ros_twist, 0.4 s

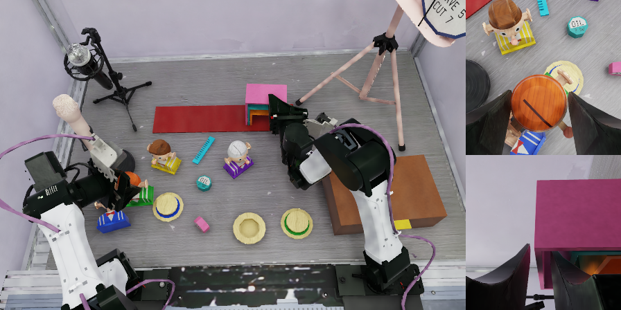R 475 -78 117, 100 1 1, 1 1 -100, 21. L 210 284 172, 64 -57 -51, -67 -74 0, 56. Camera -167 13 957, 49 3 -87, -2 -100 -4

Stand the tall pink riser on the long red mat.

right_twist: {linear: {x: 0.001, y: -0.001, z: 0.000}, angular: {x: 0.00, y: 0.00, z: 0.00}}
right_gripper: {position: 0.022}
left_twist: {linear: {x: 0.000, y: 0.000, z: 0.000}, angular: {x: 0.00, y: 0.00, z: 0.00}}
left_gripper: {position: 0.015}
